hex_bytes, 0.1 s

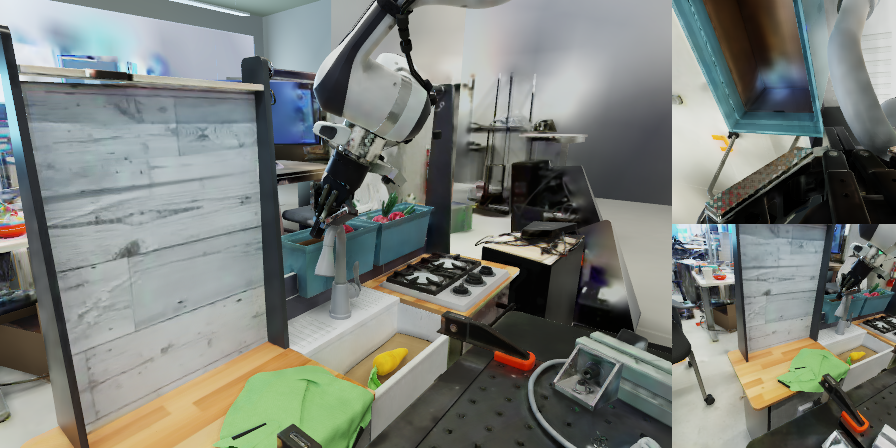R -36 210 771, -43 90 6, 56 31 -77, 0. Camera 409, 0 24 97, 100 0 0

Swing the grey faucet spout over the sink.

8378567D081D7E7842FEF
